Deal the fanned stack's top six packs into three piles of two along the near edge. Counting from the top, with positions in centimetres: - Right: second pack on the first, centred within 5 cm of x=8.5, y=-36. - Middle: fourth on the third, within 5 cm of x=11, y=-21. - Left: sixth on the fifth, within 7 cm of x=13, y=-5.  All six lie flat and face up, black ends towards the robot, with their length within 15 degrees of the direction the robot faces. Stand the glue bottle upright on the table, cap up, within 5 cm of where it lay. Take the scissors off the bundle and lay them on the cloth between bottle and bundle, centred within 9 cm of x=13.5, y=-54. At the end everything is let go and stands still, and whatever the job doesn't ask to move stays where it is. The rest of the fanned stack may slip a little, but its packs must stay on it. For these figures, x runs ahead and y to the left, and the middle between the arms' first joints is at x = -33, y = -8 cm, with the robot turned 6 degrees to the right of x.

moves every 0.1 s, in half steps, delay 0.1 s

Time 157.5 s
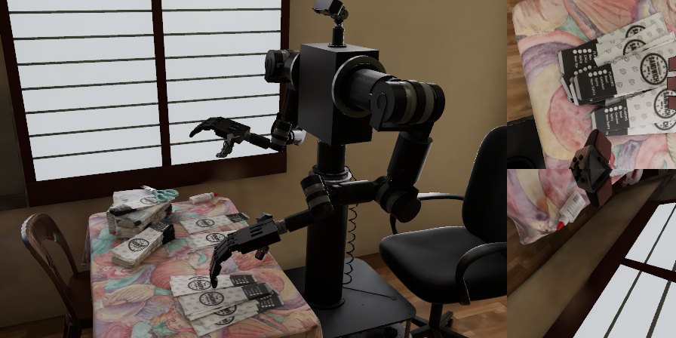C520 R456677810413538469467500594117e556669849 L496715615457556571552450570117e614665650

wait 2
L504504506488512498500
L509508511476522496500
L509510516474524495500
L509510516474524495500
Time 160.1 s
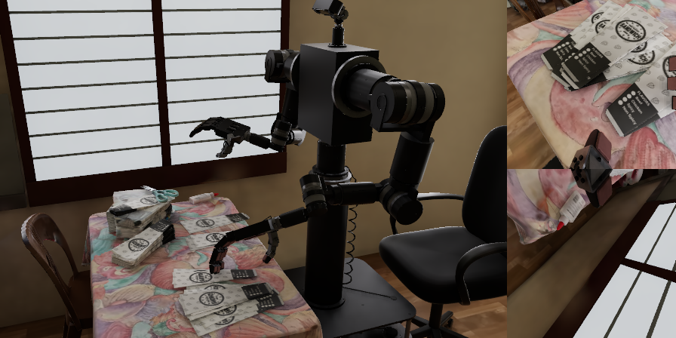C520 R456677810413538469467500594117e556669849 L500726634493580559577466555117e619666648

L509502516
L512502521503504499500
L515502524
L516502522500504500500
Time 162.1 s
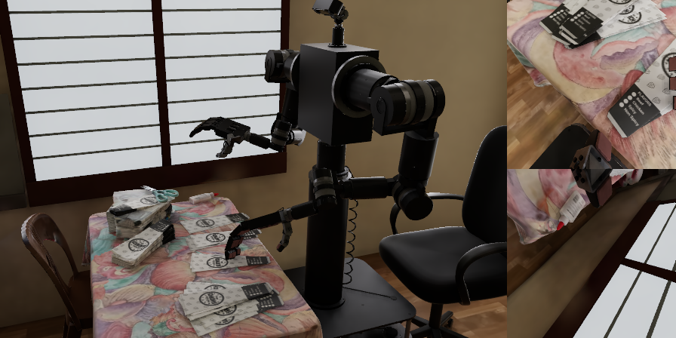C520 R456677810413538469467500594117e556669849 L514727657502579562582464544117e632663653

L511502518
L507502511
L503488503
L502476501
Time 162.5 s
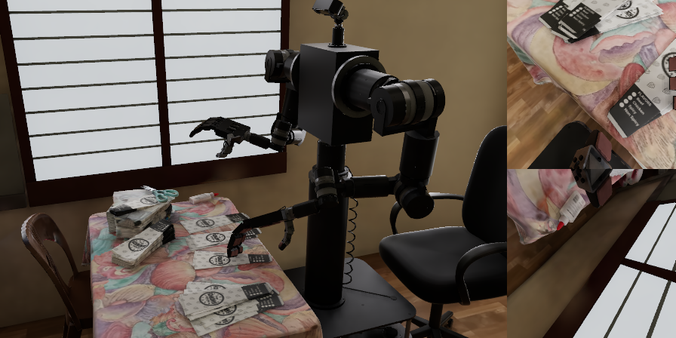C520 R456677810413538469467500594117e556669849 L515726660502579562583464543117e633662654

L500472500
L500482500
L500480500500502500488
L500474500500502500488
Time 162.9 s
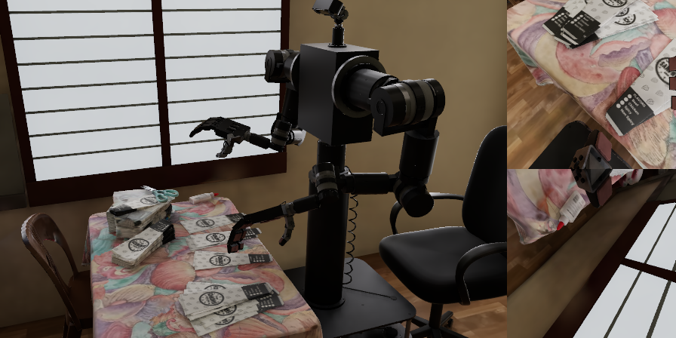C520 R456677810413538469467500594117e556669849 L515722660503579562583463543105e633661656

L498478499500500500513
L500484500500500500512
L500492500
hold
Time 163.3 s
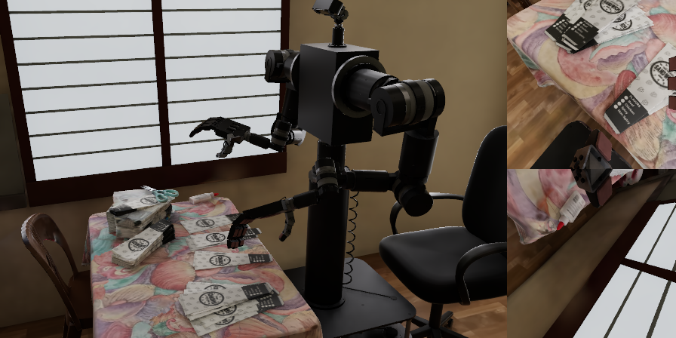C520 R456677810413538469467500594117e556669849 L515718660503579562583464543117e633661657

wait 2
L510502495500496500500
L522502491502494501500
L527504490503494499500
L527504488501492498500
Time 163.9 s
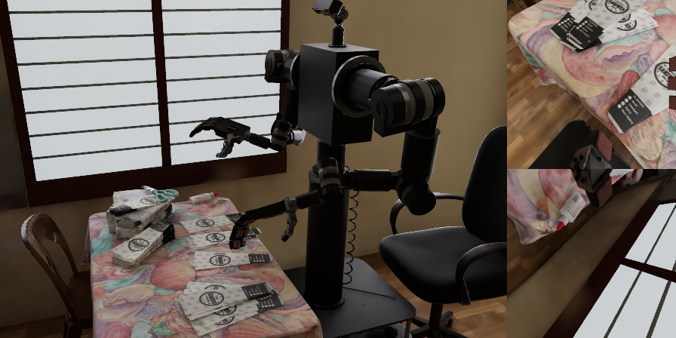C520 R456677810413538469467500594117e556669849 L518718658501578562582463545117e636660658

L527504490502492501500
L527504490502494501500
L522504491500494500500
L522502491500494500500
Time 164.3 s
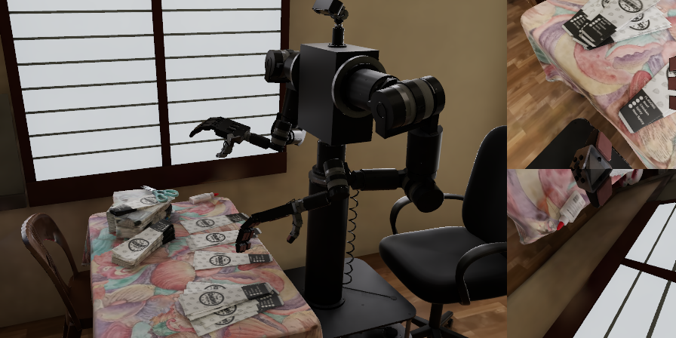C520 R456677810413538469467500594117e556669849 L524719656497578563579463549117e643657659

L527504490502494501500
L527504488502492501500
L527504488502492501500
L527504490502494501500
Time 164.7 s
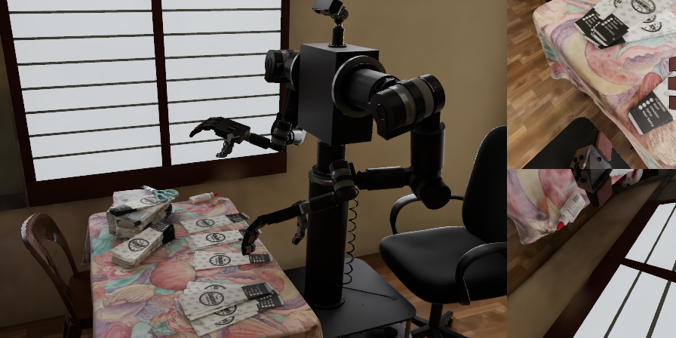C520 R456677810413538469467500594117e556669849 L529719654493577564576463553118e648655659

L527504490501494498500e521484512
L522502493501494498500e516484514
L522502493502494501500
L525504490502494501500
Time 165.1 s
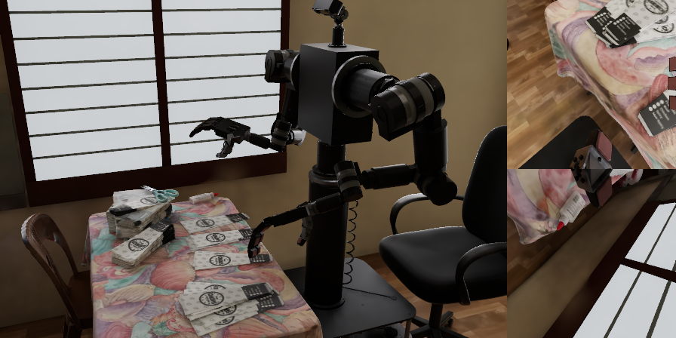C520 R456677810413538469467500594117e556669849 L534720651490576564574463556118e653652660

L527504490500492500500
L527504490500492500500
L527504490503492499500
L527502488502492501500
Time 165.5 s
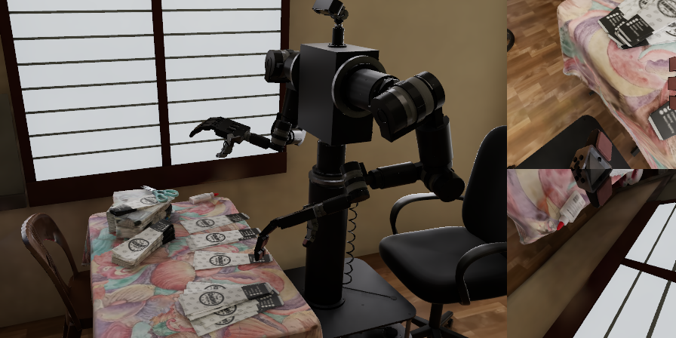C520 R456677810413538469467500594117e556669849 L539720650487576564571462560118e657649660

L520502492
L516512495500498500500
L515518494500496500500
L510524497
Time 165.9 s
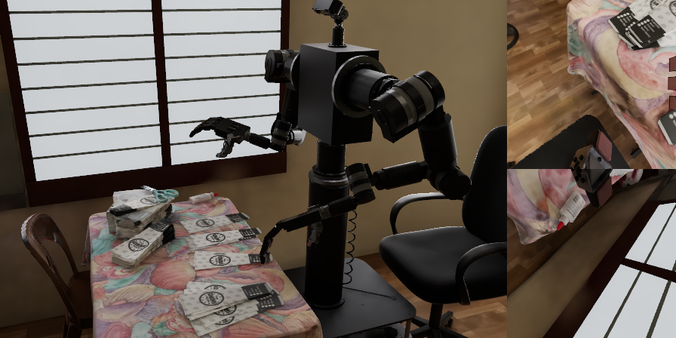C520 R456677810413538469467500594117e556669849 L543723648483575564568462562118e661648658

L503526499
L500520500
L501512504
L501508511
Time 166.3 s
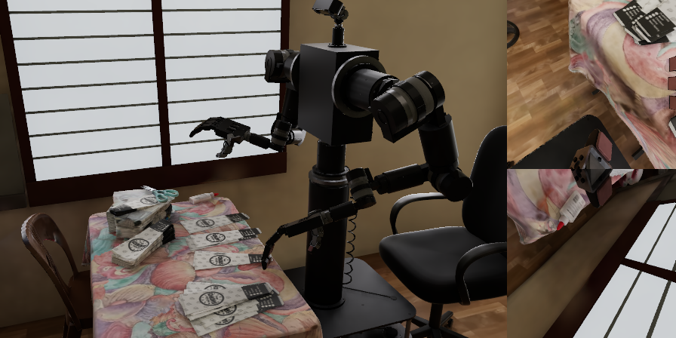C520 R456677810413538469467500594117e556669849 L543727648484575564568462563118e662648657

L499504516
L499502521
L502502524503498499500
L503502528
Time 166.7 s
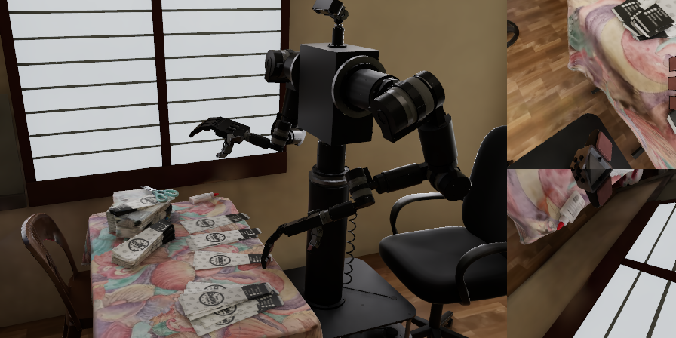C520 R456677810413538469467500594117e556669849 L543727652483575564568462563117e661647659

L503500528503498499500
L503500528
L501500522502498501500
L500500523
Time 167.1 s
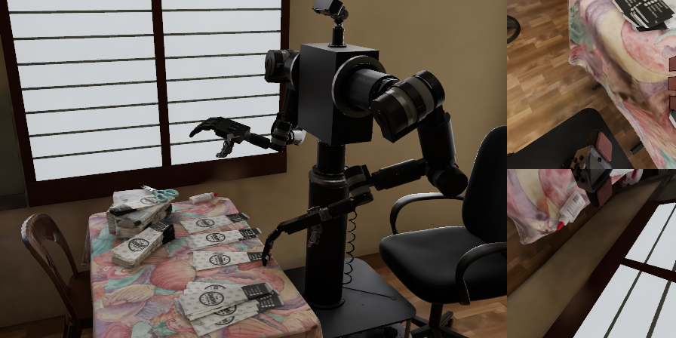C520 R456677810413538469467500594117e556669849 L544728657482574565567461563117e661645664

L499502527503498499500
L498502529503496499500
L498500529
L500500523503498499500
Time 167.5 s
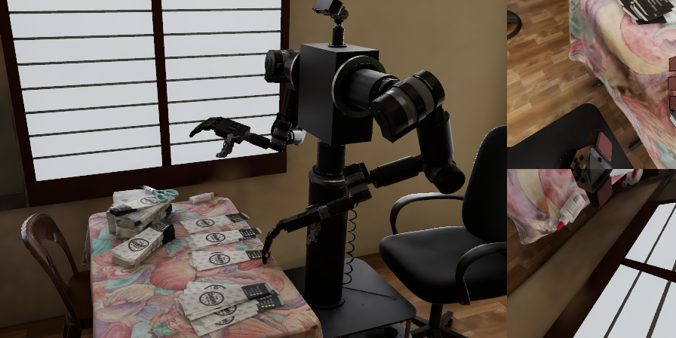C520 R456677810413538469467500594117e556669849 L543728663481574565565460564117e660643668

L498500523
L497500527502498501500
L496500530504496501500
L497500528
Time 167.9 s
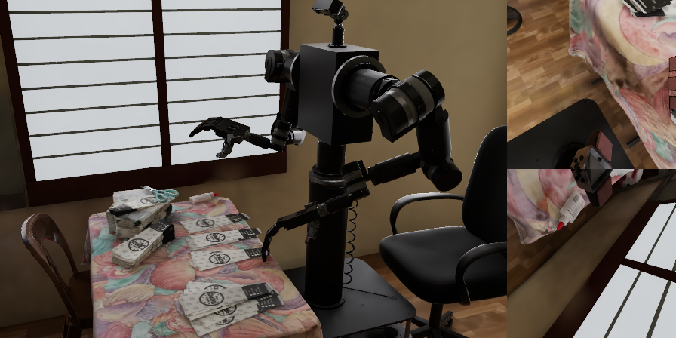C520 R456677810413538469467500594117e556669849 L543728668480573566564459565117e659641671

L498500523
L501488509
L501478498
L502478494
